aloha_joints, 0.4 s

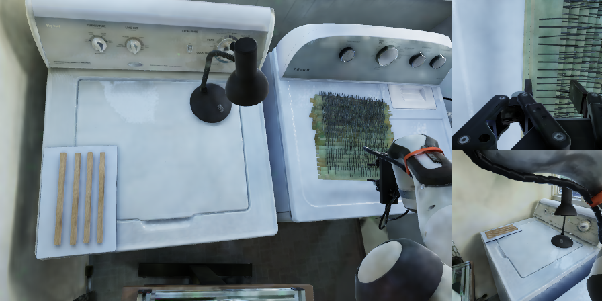R joints -26 25 -20 -115 32 144 18, 463 -438 72, 22 2 -98, 97 6 22, 47. Camera 278 222 875, 26 -20 -95, 2 -98 21
[-0.461, 0.433, -0.345, -2.010, 0.552, 2.511, 0.306, 0.53]

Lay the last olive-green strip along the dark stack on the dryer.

[-0.455, 0.475, -0.355, -1.963, 0.539, 2.497, 0.349, 0.42]
